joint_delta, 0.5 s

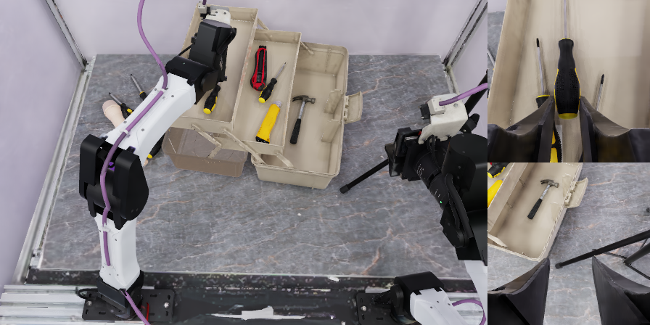R joints 10 40 57 -37 1 0, 248 -255 306, 92 17 -34, 18 -98 0, 46. L joints -25 114 106 -28 -25 -7, 518 135 230, 84 7 -54, -2 -99 -15, 22. Camera -169 17 962, 50 3 -87, 2 -100 -3

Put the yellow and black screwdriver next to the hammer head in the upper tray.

R500500500500500500499 L512524491543504497478
